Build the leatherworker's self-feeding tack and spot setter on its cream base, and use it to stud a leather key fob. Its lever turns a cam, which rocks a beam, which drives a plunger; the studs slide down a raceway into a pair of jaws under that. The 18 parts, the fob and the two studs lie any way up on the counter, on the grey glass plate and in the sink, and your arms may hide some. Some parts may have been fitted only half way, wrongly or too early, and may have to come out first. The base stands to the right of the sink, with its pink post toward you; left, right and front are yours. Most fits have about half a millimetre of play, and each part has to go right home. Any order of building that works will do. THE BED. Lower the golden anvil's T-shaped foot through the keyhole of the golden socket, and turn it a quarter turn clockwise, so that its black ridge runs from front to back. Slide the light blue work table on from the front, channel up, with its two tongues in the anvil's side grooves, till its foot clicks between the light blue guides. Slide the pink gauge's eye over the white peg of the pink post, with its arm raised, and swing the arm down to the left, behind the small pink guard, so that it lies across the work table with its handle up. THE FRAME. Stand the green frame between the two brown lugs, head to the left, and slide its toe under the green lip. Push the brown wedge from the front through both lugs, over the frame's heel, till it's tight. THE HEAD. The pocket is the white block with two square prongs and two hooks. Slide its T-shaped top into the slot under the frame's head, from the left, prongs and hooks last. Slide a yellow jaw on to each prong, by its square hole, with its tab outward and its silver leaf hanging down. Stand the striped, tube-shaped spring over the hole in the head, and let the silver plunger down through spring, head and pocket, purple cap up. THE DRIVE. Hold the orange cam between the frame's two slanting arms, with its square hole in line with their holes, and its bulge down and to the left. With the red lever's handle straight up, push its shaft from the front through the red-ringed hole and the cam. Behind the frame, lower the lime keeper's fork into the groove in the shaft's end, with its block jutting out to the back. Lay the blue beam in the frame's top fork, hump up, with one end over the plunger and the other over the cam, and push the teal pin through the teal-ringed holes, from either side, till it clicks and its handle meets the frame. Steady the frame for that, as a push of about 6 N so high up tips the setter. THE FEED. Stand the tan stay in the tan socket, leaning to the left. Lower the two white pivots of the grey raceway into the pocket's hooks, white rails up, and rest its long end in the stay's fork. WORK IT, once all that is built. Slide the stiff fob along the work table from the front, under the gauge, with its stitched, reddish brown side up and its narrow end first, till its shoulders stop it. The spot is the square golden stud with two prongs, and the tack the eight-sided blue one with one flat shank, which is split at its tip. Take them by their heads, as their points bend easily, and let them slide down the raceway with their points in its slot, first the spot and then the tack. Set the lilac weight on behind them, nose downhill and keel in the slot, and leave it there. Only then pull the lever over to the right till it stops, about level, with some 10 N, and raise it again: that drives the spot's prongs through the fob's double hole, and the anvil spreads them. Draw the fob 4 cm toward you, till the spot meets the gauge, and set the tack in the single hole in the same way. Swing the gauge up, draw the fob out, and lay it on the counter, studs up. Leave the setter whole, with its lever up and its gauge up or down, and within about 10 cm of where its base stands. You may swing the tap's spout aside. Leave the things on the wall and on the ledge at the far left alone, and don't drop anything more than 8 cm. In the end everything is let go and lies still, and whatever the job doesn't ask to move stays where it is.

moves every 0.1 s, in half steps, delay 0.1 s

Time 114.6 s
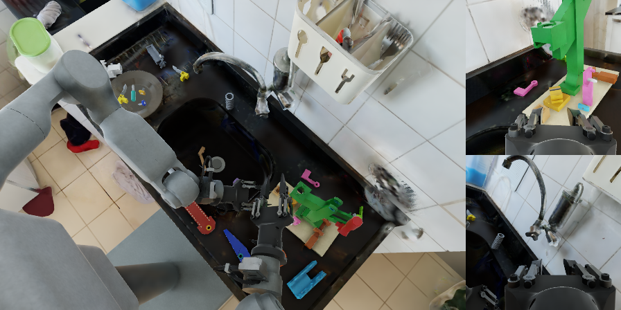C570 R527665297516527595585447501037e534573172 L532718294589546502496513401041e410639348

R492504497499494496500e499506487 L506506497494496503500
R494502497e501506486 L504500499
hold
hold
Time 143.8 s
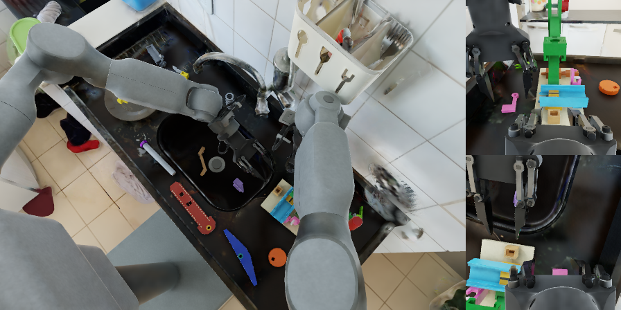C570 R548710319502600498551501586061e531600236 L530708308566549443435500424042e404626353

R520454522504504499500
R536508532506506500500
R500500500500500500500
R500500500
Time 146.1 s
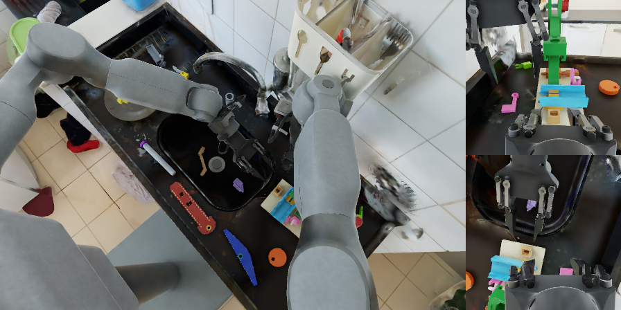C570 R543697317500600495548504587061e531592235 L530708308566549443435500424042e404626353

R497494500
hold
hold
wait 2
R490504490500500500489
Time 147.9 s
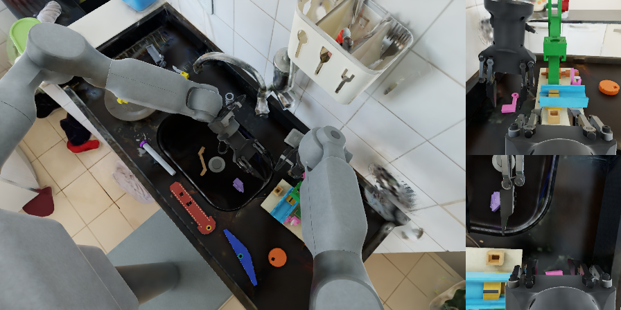C570 R555720320503599517559485579051e538605225 L530708308566549443435500424042e404626353

R534518490491500503500
R527512488490498501500
R523506487490496501500
R523502487490496501500
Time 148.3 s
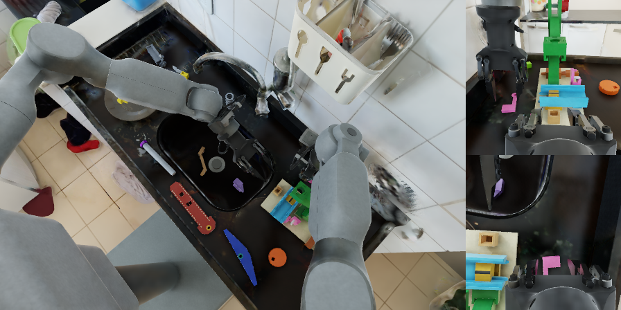C570 R562722317501599510559491580051e536608229 L530708308566549443435500424042e404626353

R520502489490498501500
R516502494492498500500
R512502495494498500500
R510502493494498500500
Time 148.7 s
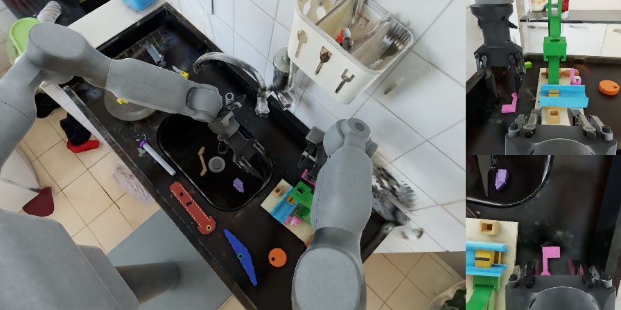C570 R565722315500600504557497582051e533609233 L530708308566549443435500424042e404626353

R512502492494498500500
R512504492494498500500
R509504495
R506504497
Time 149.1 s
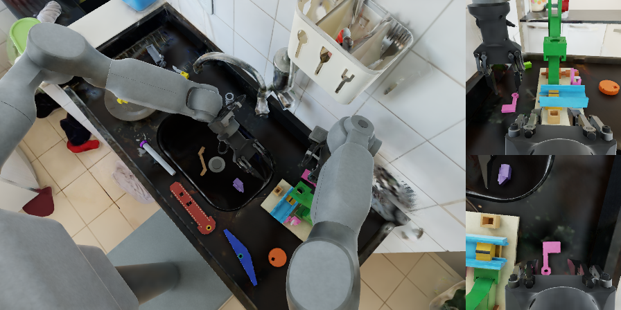C570 R567722314500600501556499583051e532610236 L530708308566549443435500424042e404626353

hold
hold
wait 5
R493512504
R486522508
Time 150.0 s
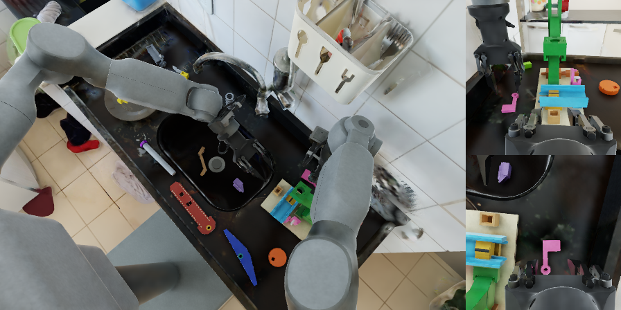C570 R567723314500600500556500583051e532611236 L530708308566549443435500424042e404626353

R484526509
R486520508
R491516508
R493512507
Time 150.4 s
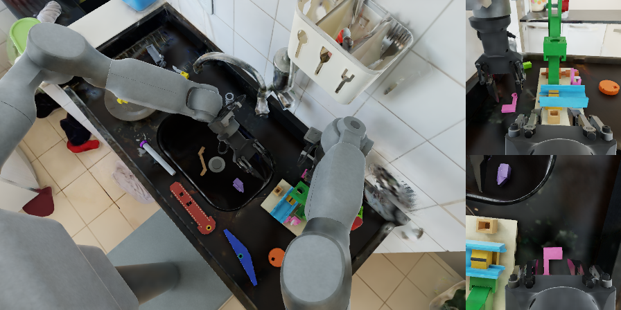C570 R565727315500600500556500583051e531613238 L530708308566549443435500424042e404626353

R494510505
R496510504
R498510504
R499512501
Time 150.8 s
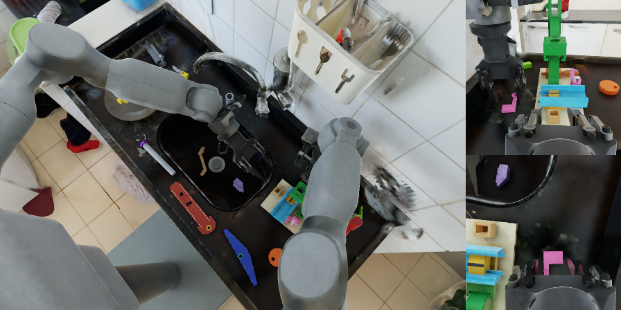C570 R564729315500600500556500583051e530614239 L530708308566549443435500424042e404626353

R500508503
R499504501
R501500501
hold
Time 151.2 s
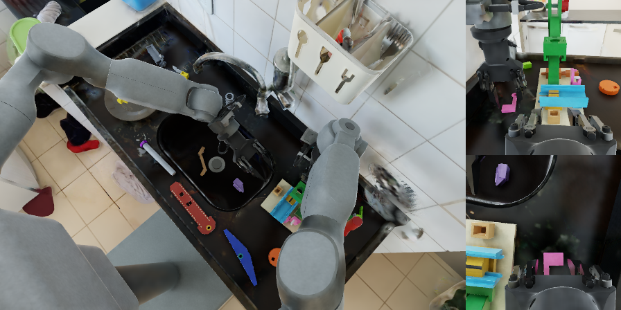C570 R564730316500600500556500583051e530616239 L530708308566549443435500424042e404626353

hold
R501502501
R501506501
R501506501
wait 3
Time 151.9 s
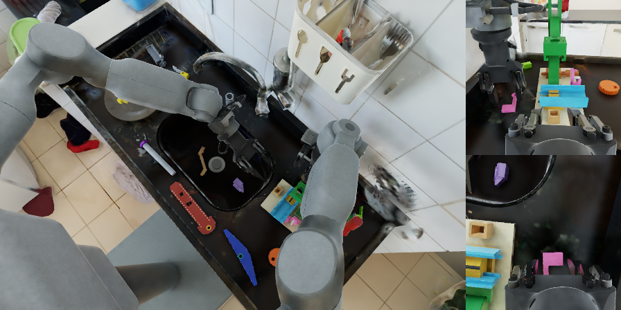C570 R564731316500600500556500583051e530616239 L530708308566549443435500424042e404626353

R499500501500498500460
R499500501500498500460
R500500500500500500460
R500500500500500500469
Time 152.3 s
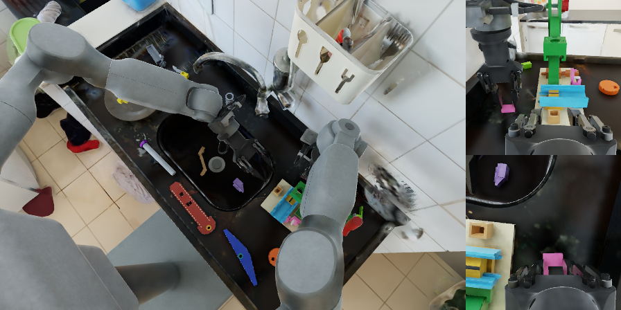C570 R564731316500600500556500583032e530616239 L530708308566549443435500424042e404626353

R501500499500500500469
R500500500500500500469
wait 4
R500494500 L481518515499498501480
R500488500 L463536531497496500480
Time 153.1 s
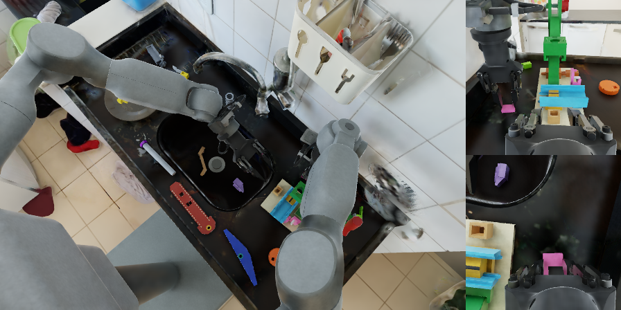C570 R564731316500600500556500583032e530616239 L529709309566548443435500424039e403626353

R501484499 L455550539497496503486
R503468500 L444538530490486501500
R501452499 L437520523483478499500
R503460503 L450514505487484501500
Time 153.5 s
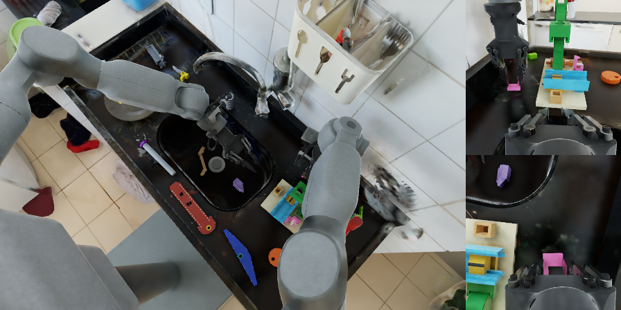C570 R564727315500600500556500583032e531614238 L520715316571546446441497420022e396629354

R516458488503500500490 L466500490489488500500e450514500
R525452471506500500490 L469488488486484499500e443512498
R538440465508502500490 L461492493484482501500
R519432482514502501490 L462488486484482501500
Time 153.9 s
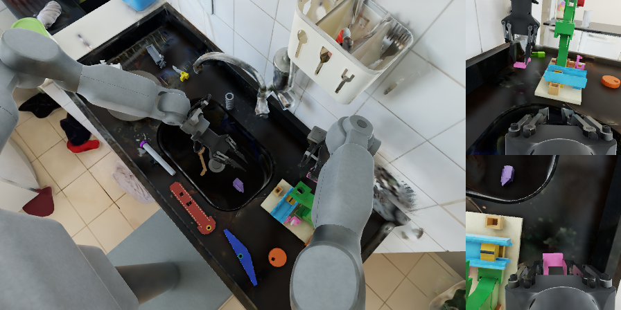C570 R567719312500600502555498583032e534607232 L512716317577541451451489414022e383631354

R494428503518500499490 L464484490485480498500
R480426511520498501490 L462488489486482499500
R468434516520500501490e518470437 L464488487486484499500
R460440518517500501490e516476444 L465484486483482499500
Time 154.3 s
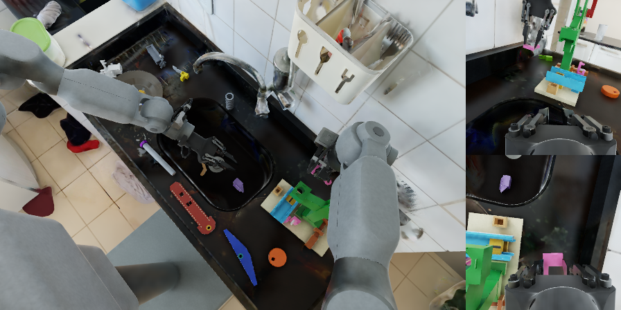C570 R566706313500599514556488582032e538599220 L505713316583537459463480409022e372631353

R448444521515498502490 L464486487483482499500
R447446519516500499490 L464480487486482499500
R441448516514500501490 L465472489486482499500
R439452513513498502490 L467468487485482498500
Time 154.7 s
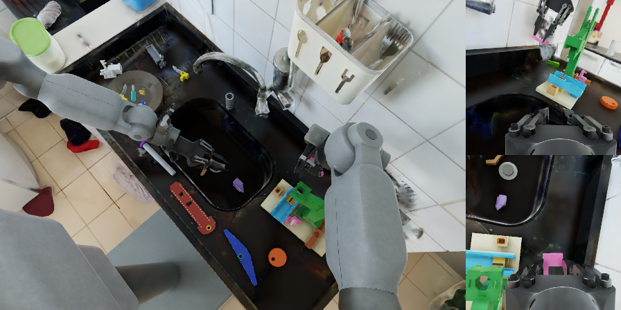C570 R556696316500597524556480580032e541594211 L498710316589533467476471407022e362630351

R430444513516498499490 L467456479482478498500e441494481
R416436510518498499490 L466442469477474499500
R414442501517498501490 L479446454479478498500
R425454493515498502490 L494458446485482498500
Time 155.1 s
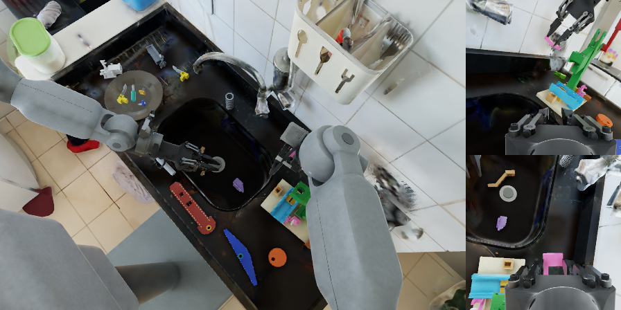C570 R542686319501594534556471578032e541591204 L491702313594529479492459409022e351628348

R432462489514498501490 L499468446486484499500
R437468476517498501490e501482442 L499480463489492500500
R436472466520498501490e498486428 L499492482
R445478455518500499490
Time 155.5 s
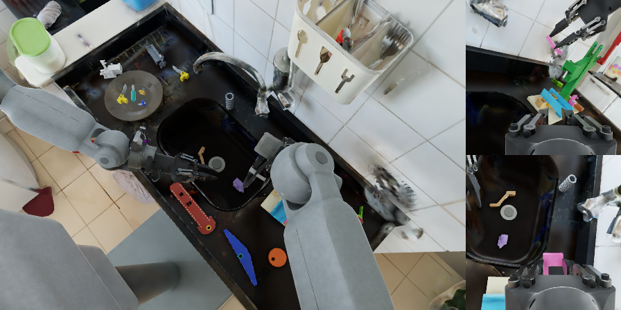C570 R528679317500589545555462574032e542590193 L491696306595527486500452412022e350628347

R448488447524500499490
R451496442530500503490
R462504445523500504490e489520406
R462522456523500504490e487522425
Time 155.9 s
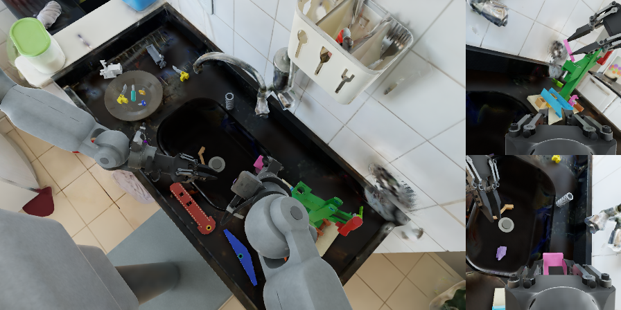C570 R519677308500580560555450567032e542594176 L491697306595527486500452412022e350628347

R457534466528500501490
R459540464520500504490
R459550473517500503490
R464550490523500501490
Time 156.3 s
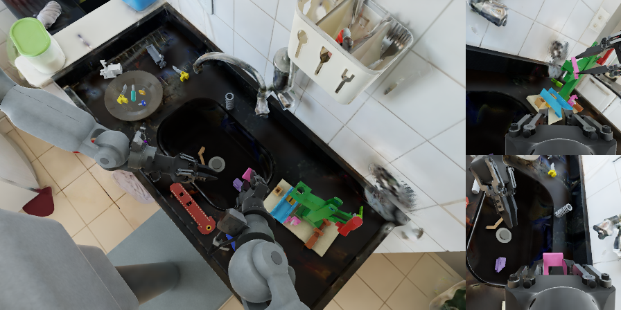C570 R512681303500568573554438557032e540601164 L491696306595527486500452412022e350628347

R454564486520500504490
R471544486508500503490
R478538493506498503490
R487530507511500500490
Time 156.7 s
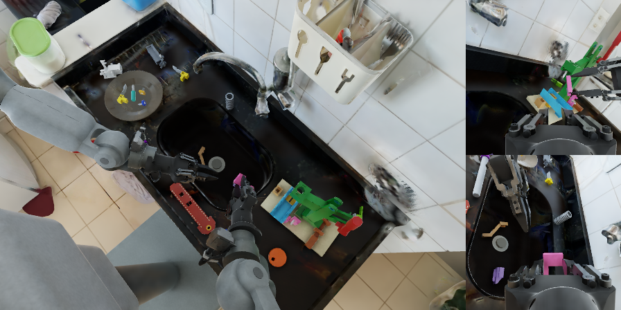C570 R506690302500558581554432549032e540608163 L491696306595527486500452412022e350628347

R489540502508500503490
R487534501507498502490
R493526501506500500490e505510517
R490522501504500502490e505508517
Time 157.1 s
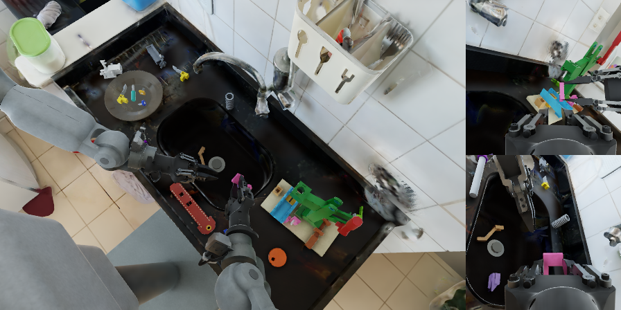C570 R505695303500552585555429544032e541611165 L491696306595527486500452412022e350628347

R491516503
R494514503503498500490
R494512503506500500490
R494514503
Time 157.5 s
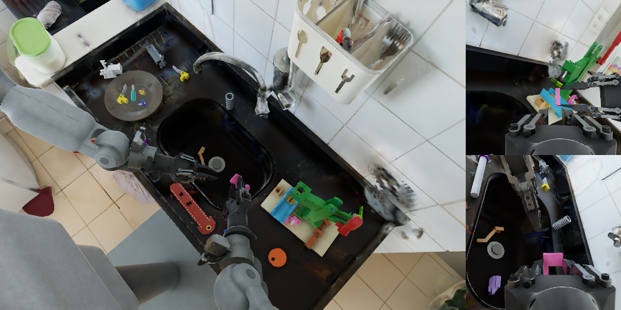C570 R504698303500550587555427542032e541613168 L491696306595527486500452412022e350628347

R493514501503498500490
R496506501
R499504499
hold
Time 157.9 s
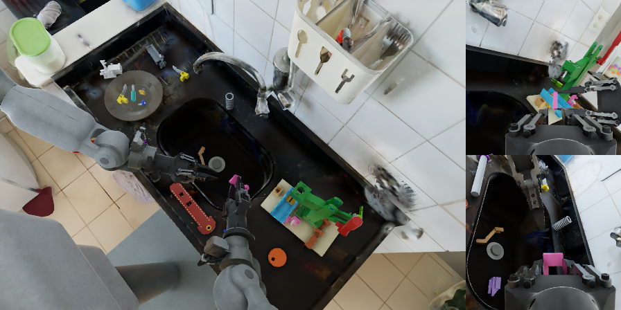C570 R503700304499548588554427541032e542615169 L491696306595527486500452412022e350629347

hold
L519504496
L534508493
L537510496501498499500
L528510501
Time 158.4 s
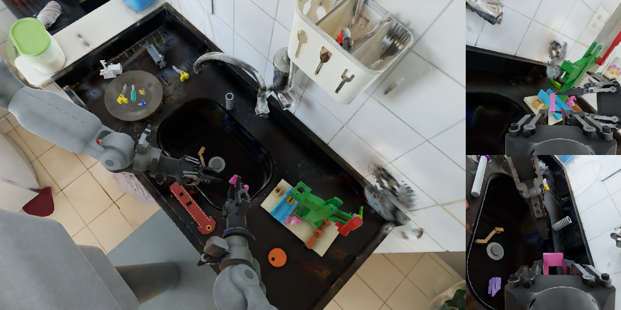C570 R503699304499548588554427541032e542615169 L495697304595526485500452413022e354631348

L523508501
L520506504
L517506503
L513506502
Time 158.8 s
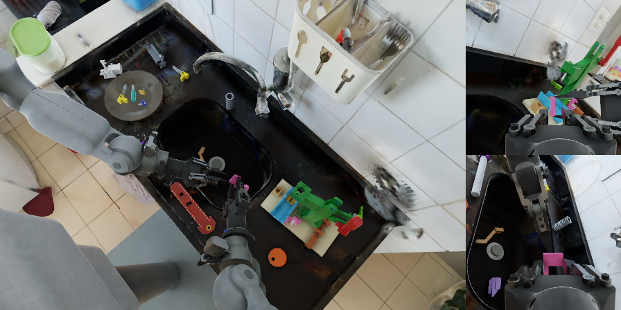C570 R503699304499548588554427541032e542615169 L500698303596526486500452412022e359633349

L511506503
L514506503
L513506505
L507504505
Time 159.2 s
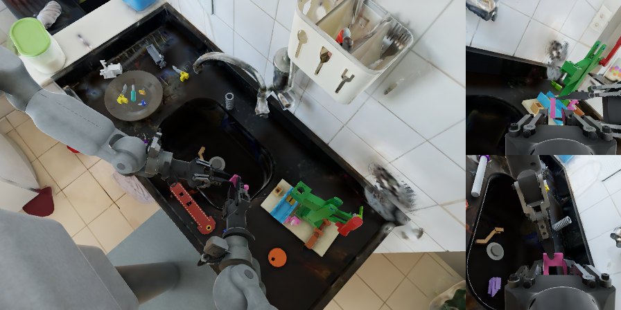C570 R503699304499548588554427541032e542615169 L502699303596526486500452412022e361635349

L503504506
L501502504
L501502504
L501502504
L501502504
L501500504
L500500503
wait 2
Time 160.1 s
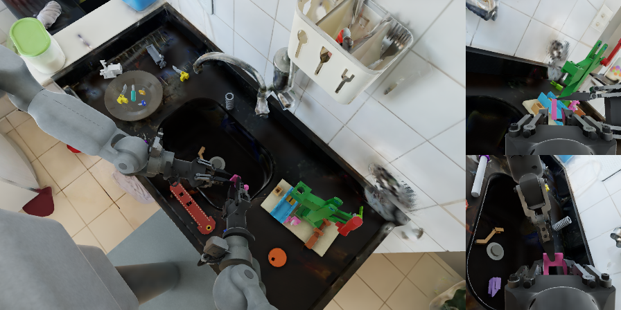C570 R503699304499548588554427541032e542615169 L503699303596526486500452412022e362635350

hold
hold
L497500503
hold
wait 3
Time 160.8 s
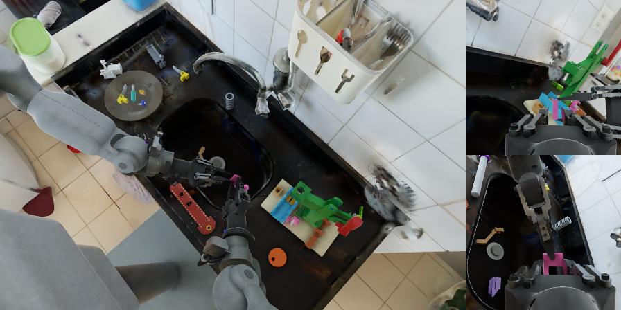C570 R503699304499548588554427541032e542615169 L503699304596526486501452412022e361635350

L500500500499500499478
L500500500499500499478
L500502500500500500487
L500502497499500501494
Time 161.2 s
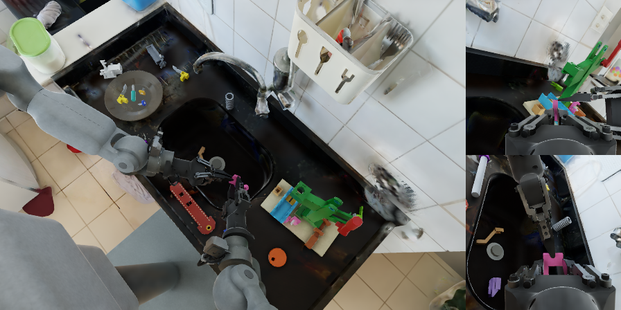C570 R503699304499548588554427541032e542615169 L503699304596526486500452412007e361635350

L499502499499500501494
L500500500500500500494
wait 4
R501500501500502500514
R501500501500502500513
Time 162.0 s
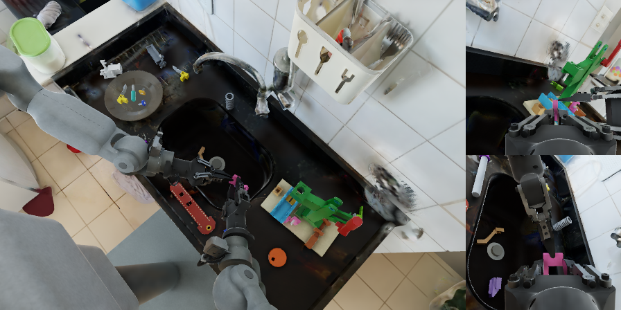C570 R503700303499548588555427541032e542615169 L503699304596526486500452412007e361635349

R501500501500500500511
hold
hold
hold
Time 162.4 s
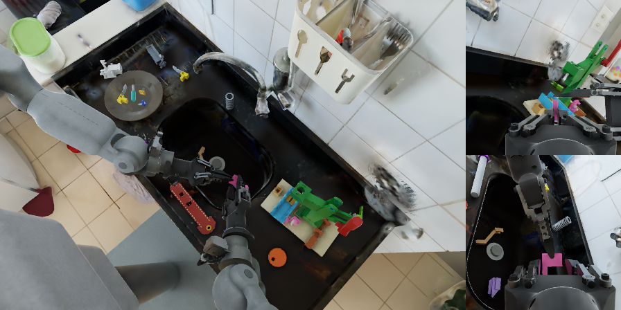C570 R503699304499548588555427541043e541614168 L503699304596526486500452412007e361635349

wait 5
R501492486
R500484470
R500472450
R501464439
R505470452
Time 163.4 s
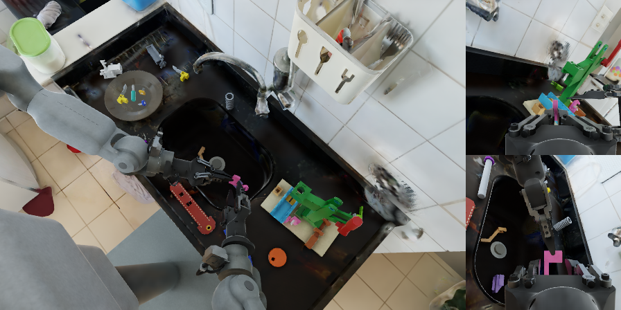C570 R503696297499549587554427542043e539613161 L503699304596526486500452412007e362634350

R507484478 L518476499504506502494
R504494496 L535452500508510503494
L548430502510512499494
L530454500506508500494
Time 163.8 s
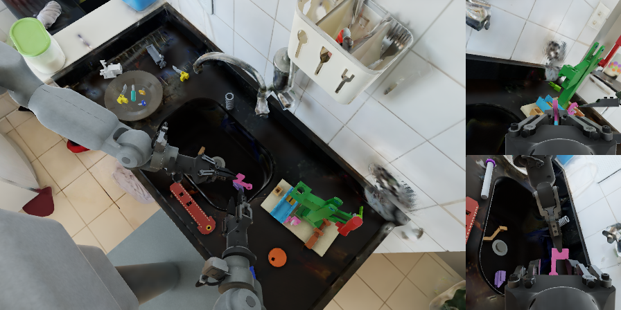C570 R504694293500548588554427541043e536611153 L507694304594528483497455411007e363633351

L530458494508512500494
L535452484511518503494
L546432488515518502494
L546438482517520503494e539488510
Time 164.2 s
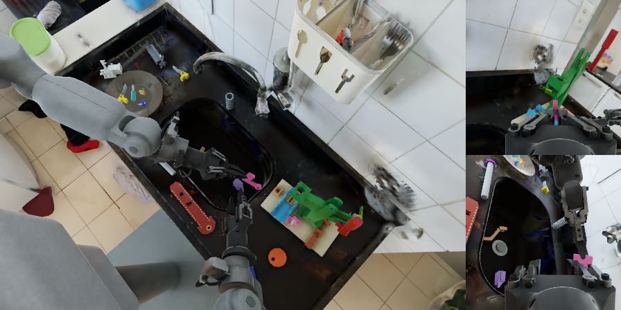C570 R503694293499548588554427541043e536611153 L513685302592531475489461409007e368629353

L548444472520524504494e551490510
L538460479515518502494
L538460479513516502494
L539464469515518505494
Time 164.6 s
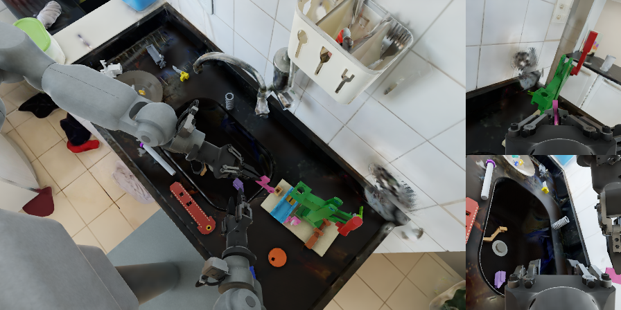C570 R503693293499548588555427541043e536611153 L521675297586537466476471407007e377626355

L545454466515520502494
L547472462514518503494
L552492460514516503494
L556498451514516503494e584500490
